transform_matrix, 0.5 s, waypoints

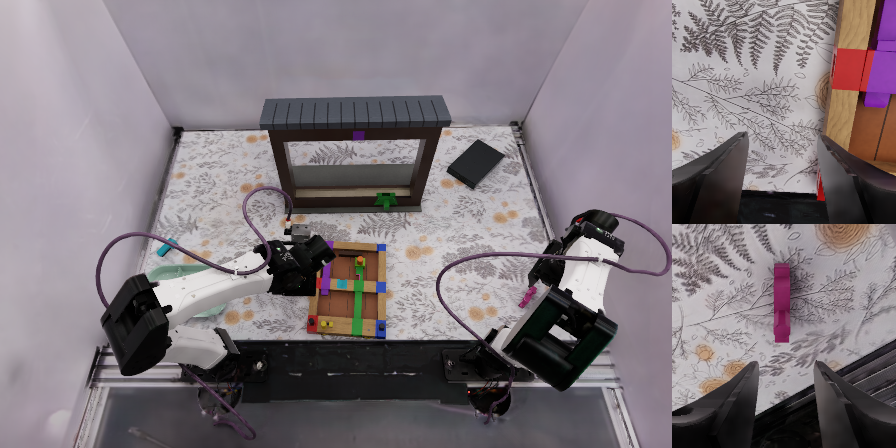R 161 -439 90, 18 -16 -97, -64 -77 0, 37. L 170 141 79, 44 6 -90, -2 -100 -8, 47. Camera -179 23 949, 51 2 -86, 0 -100 -2
right matrix: 0.744 -0.643 0.184 0.161 -0.622 -0.766 -0.160 -0.439 0.244 0.005 -0.970 0.090; gripper: 0.037
left matrix: 0.899 -0.018 0.438 0.170 -0.051 -0.997 0.064 0.141 0.435 -0.080 -0.897 0.079; gripper: 0.047

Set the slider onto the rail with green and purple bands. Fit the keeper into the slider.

right matrix: 0.744 -0.641 0.187 0.162 -0.621 -0.767 -0.162 -0.440 0.247 0.005 -0.969 0.091; gripper: 0.038
left matrix: 0.871 -0.477 0.123 0.256 -0.482 -0.876 0.017 0.343 0.099 -0.074 -0.992 0.106
